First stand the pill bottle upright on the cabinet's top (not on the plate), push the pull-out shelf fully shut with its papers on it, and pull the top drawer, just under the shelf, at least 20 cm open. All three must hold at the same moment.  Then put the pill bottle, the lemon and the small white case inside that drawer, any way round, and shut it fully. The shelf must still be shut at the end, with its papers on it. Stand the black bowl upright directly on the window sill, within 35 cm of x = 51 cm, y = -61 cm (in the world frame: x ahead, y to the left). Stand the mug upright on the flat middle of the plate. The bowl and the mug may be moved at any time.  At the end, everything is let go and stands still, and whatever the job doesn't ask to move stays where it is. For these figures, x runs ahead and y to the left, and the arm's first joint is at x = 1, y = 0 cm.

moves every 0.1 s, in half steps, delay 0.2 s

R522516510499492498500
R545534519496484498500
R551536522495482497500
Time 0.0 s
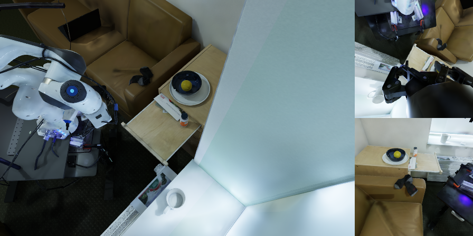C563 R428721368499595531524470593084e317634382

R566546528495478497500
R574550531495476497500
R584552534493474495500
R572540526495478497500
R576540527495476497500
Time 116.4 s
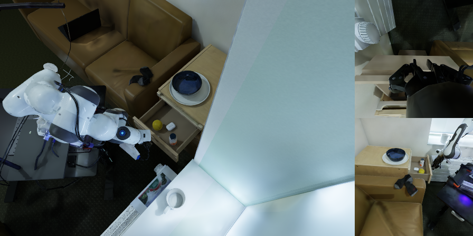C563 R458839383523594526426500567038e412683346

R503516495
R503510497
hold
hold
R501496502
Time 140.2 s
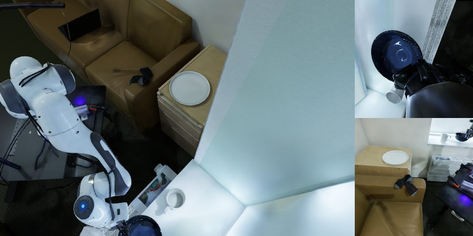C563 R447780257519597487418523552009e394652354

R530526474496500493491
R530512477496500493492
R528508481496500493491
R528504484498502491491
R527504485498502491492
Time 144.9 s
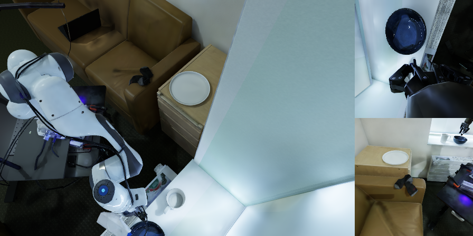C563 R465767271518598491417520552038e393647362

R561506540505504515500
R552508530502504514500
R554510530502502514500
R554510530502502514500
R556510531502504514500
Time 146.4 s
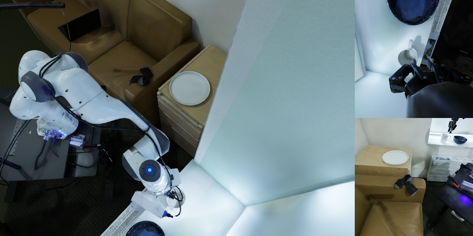C563 R490765292508600498415508553038e403654367

R514508504499502508500
R508508501498502507500
R505508496498502507500
R500510494498502507500
R499510493498502507500
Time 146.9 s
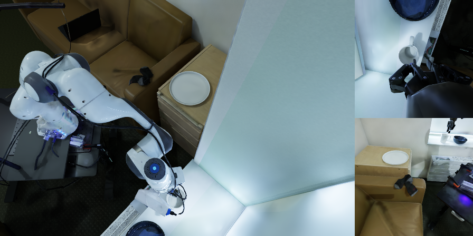C563 R493765293508600498415507553038e405655368

R499508493498502507500
R499508493498504507500
R500508494498502507500
R500506494
R499504496
hold
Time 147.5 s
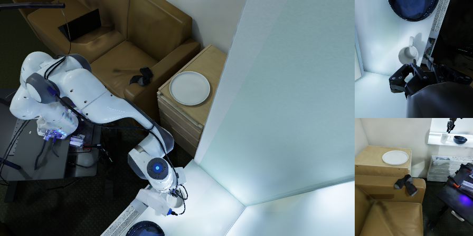C563 R493766293505600498416505553038e406656368

R497498497
R497496497
R497496497
hold
hold
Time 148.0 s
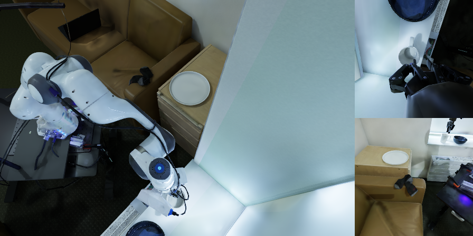C563 R493767293504600497416505554038e407658367

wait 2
R501522502
R503544500
R503542500
R507550499
R513550497
R517548496499500493500
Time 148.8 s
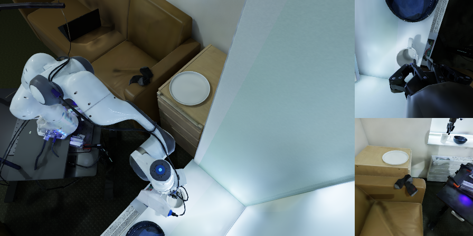C563 R492771293501600498416502554038e408659367

R519538497501500492500
R521534497501500492500
R521528497501500492500
R521526497499500490500
R523526499499500490500
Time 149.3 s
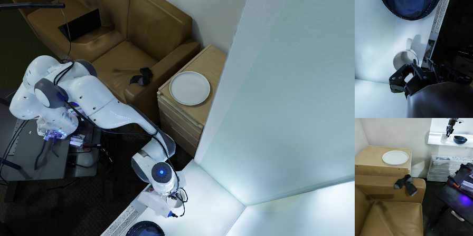C563 R491777292500600497416502554038e410662366

R521526500501500492500
R521528500501500492500
R520524499501500492500
R520518499502500490500
R520512499502500490500
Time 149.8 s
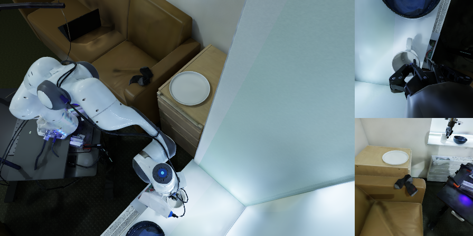C563 R492781292500600497416502554038e411664366

R520508499502500490500
R518506500501498492500
R518506500501498492500
R514506501499498493500
R508506501500498494462
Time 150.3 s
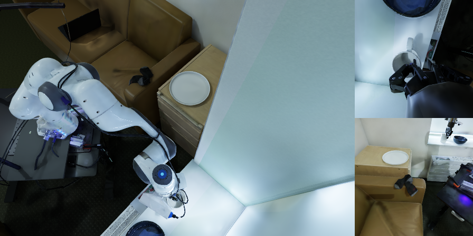C563 R493782292502600497416503554038e411665365

R503504500500498497462
R500502500500500500466
R497500500500500500476
R498498501500500500485
R498498501500500500494
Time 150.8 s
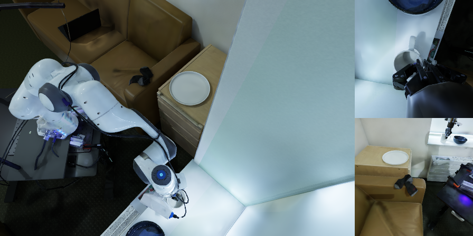C563 R494783292504600497416505554011e411665365

R498498501500500500494
R498498501500500500494
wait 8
R494468526
R490440550
R491440579
R488444597
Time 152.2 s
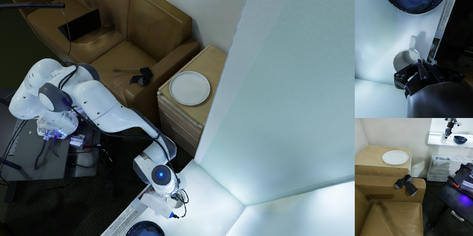C563 R494783293504600498416505554006e411664365

R483458604
R479472581497504503494
R478478576495504504494
R477480575494504502494
R481480582494504502494
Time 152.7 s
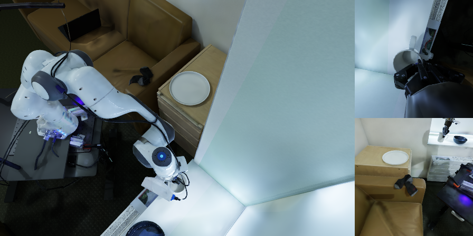C563 R495777310505600500415505552006e407657372

R482478568496504501494
R483476572496504501494
R484476574494504500494
R484476582494504500494
R485476568496504501494
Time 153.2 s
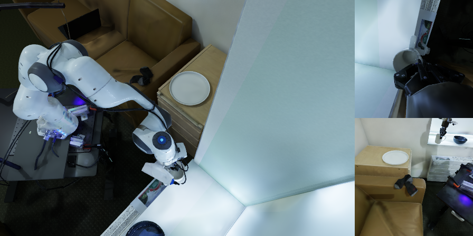C563 R494778325505600500415504552006e404652378

R486476573496504501494
R487476574496504501494
R489478583494504500494
R492478567494504500494
R493478572496504498494
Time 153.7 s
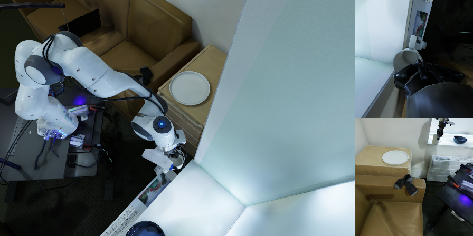C563 R493777340504600499415504552006e401648384

R496478575
R496480582
R497480568
R500480571
R503480574
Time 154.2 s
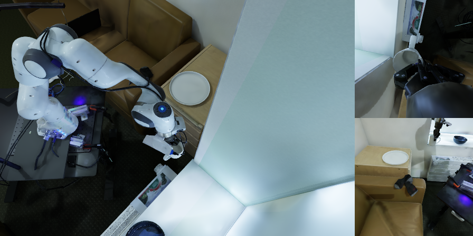C563 R493777356504600499415504552006e398646389

R505482583
R503482568
R506482571
R509484572
R512484579496504498494
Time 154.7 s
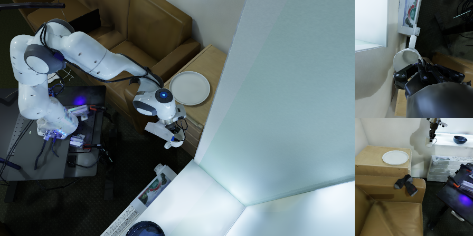C563 R494777371504600499415504552006e397645393

R510484565
R515484566
R520484570496504498494
R527484577494504500494
R525484563494504500494
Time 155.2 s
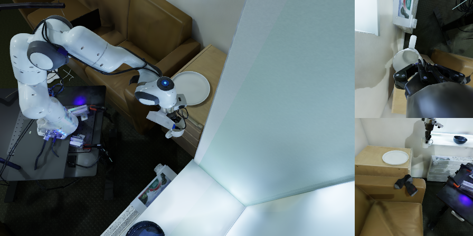C563 R495777386504600500415504553006e396645397

R527488566494504500494
R530494569494504502494
R534498576494504502494
R531500561494504502494
R532500565493504504494
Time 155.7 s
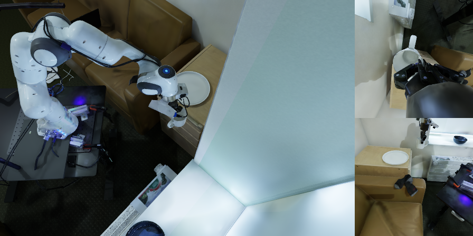C563 R498775401506600500415505553006e396646401

R532500568493504504494
R534498576493504504494
R530498563493502504494
R532498565493502504494
R534498568493504504494
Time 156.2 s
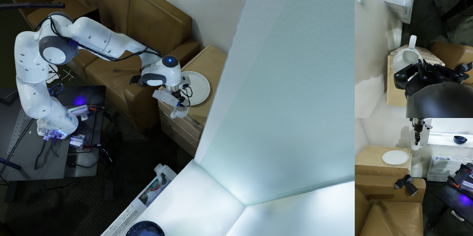C563 R502776416506600500415505553006e398649406

R537498577493504504494
R532498562493504504494
R532500568491504502494
R533500569491504502494
R535500578491504502494
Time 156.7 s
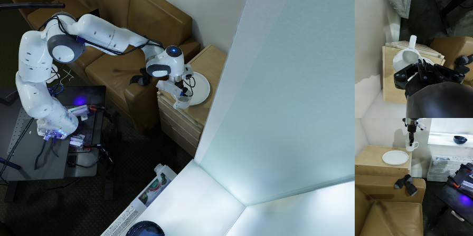C563 R506776430505600501415504553006e401652411

R532500565491504502494
R533500566491504502494
R536500569491504502494
R538500578491504502494
R533500564491504502494
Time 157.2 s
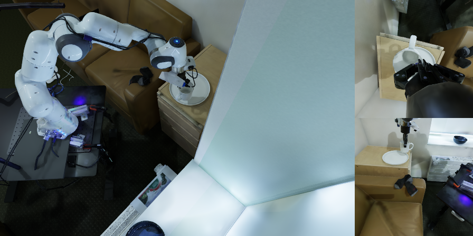C563 R509777445505600501415504553006e403658417

R533510566491504502494
R533518566490504501494
R533520564490504501494
R531532552490502501494
R527538538490502501494
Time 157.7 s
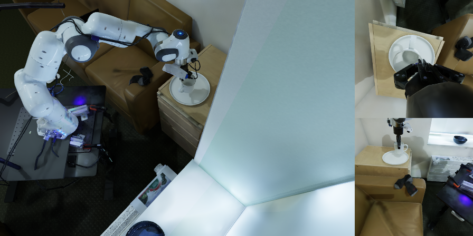C563 R512779459505600501415503553006e406665422

R524540522490504501494
R520530512490504501494
R518522506490504501494
R517516504493504501494
R514514504493504501494
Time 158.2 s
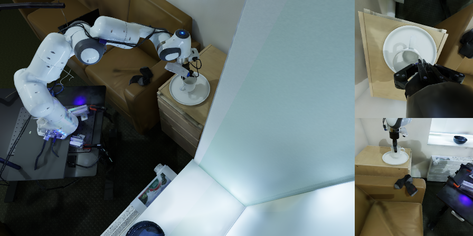C563 R515786466505600501415504553006e410673425

R511514504493504501494
R511514504493504501494
R510514502493504501494
R511514501493504501494
R510512499493504501494
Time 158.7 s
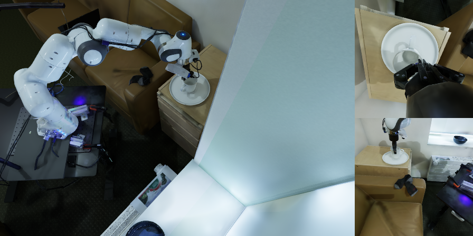C563 R515789467505600500415504553006e411676426

R509512498493504501494
R506512498493502501494
R506512498493502501494
R506512498493502501494
R506512498493502501494
R506512498493502501494
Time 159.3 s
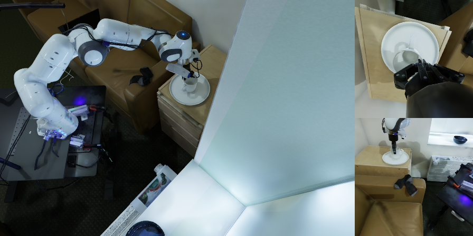C563 R516789467505600500415504553006e411676426

R505510496
R503510495
R500510494
R499510493
R499510493
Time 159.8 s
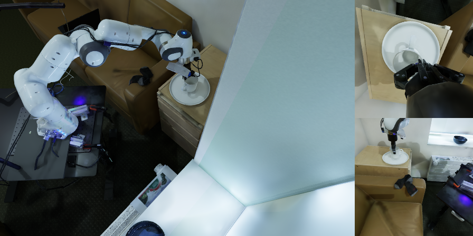C563 R517790468505600498416505553006e412678427

R499510493
R499510493498502501532
R499510493498502501532
R499508493498500501529
R502498496500500500520
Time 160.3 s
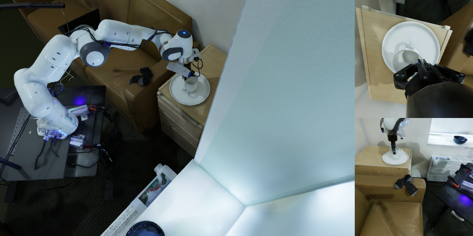C563 R517790468504600497416505554013e412679427

R504488499502500499511
R503484500
R500486500
R496490501
R493492501
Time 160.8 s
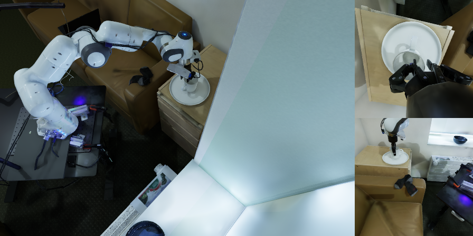C563 R517792467504600497416505554038e413680427

R492494499
R492496499
R492498499
R490500498
R491462502
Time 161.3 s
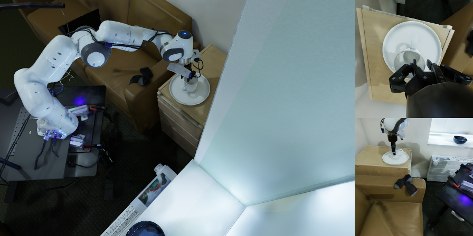C563 R518791467505600497416506554038e412679427

R491424508
R482386500
R469362492
R446366467
R425378446
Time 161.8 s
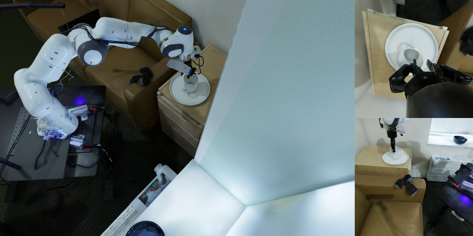C563 R517781468505600498416505554038e410674425

R416400432
R412416431
R433446449
R457472468
R480494486
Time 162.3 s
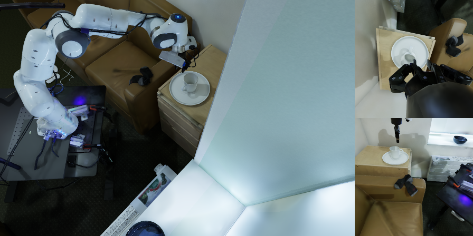C563 R507759460504600499417504555038e400656419

R495504494495496497500
R504506499496496495500
R510504502498496494500
R513500502
R510498499
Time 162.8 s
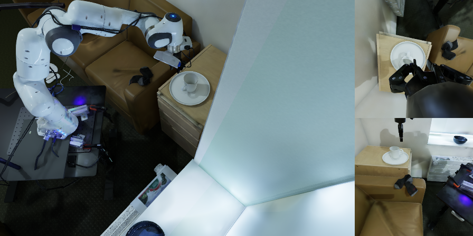C563 R502757457503600497416504554038e396650417

R507498499
R506500500
hold
hold
hold
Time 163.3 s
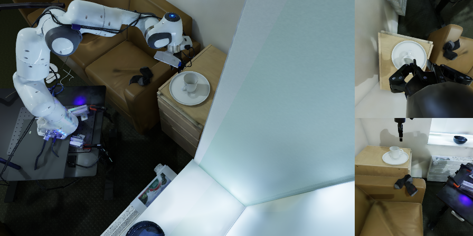C563 R503757457505600497416506553038e395650417

hold
hold
hold
hold
hold
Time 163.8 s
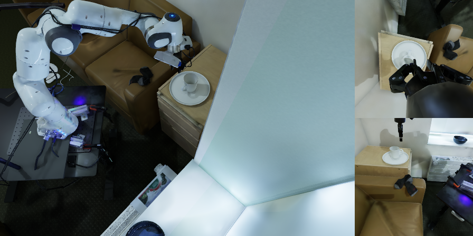C563 R503757457505600497416506553038e395650417

hold
hold
hold
hold
hold
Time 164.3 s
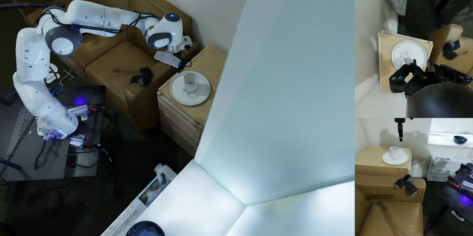C563 R503757457505600497416506553038e395650417

done
